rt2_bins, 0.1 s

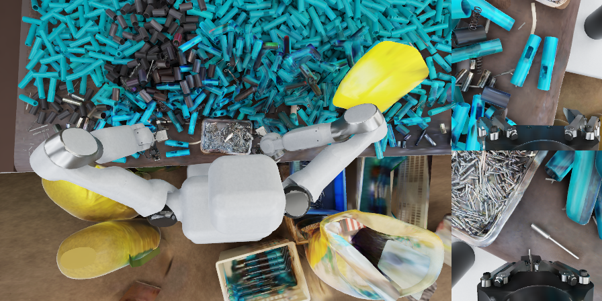R 213 -191 10, 0 0 -100, 45 -89 0, 1. L 241 310 128, 0 0 -100, -97 -23 0, 87. Camera 59 11 1407, 12 -1 -99, -5 -100 1

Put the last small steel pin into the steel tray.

0 129 128 136 128 128 128 255 128 128 128 128 128 128 0
